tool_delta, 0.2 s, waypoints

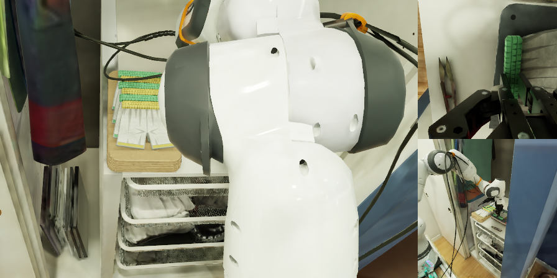R 203 811 664, 0 100 -2, -17 2 99, 17. Camera 885, 17 81 57, 98 -20 0

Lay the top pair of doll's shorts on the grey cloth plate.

R503508503497501499483
